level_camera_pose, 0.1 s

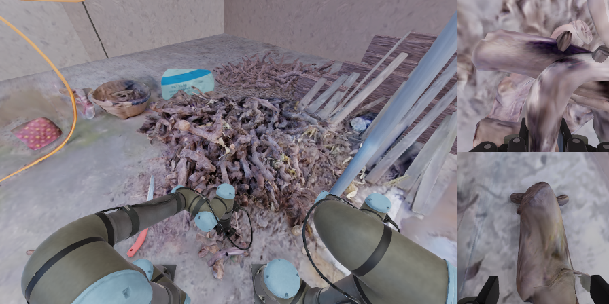R 643 900 320, 24 97 -2, 32 -10 -94, 87. L -30 907 308, -5 97 -22, 86 -7 -50, 29. Camera 1073, 0 71 70, 100 0 0
R661725330524597498532490406087 L493727327495597478586493450029

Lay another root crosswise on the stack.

L492728327495597478586493450000
